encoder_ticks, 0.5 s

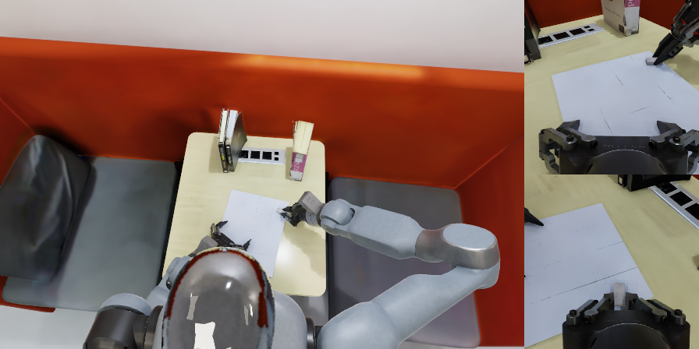R joints 23 34 -93 107 70 -17 0, 435 -109 13, 30 49 -82, 86 -52 1, 16. L joints 88 -72 -12 -121 1 35 11, 360 39 3, 66 -44 -62, -56 -83 -1, 103. Camera -6 -45 1220, 44 2 -90, 7 -100 2
2310,2437,985,3260,2845,1851,2047,16,3045,1228,1912,673,2057,2449,2179,103

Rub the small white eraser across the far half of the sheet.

2322,2429,988,3272,2851,1835,2047,83,3042,1232,1912,659,2058,2485,2181,103
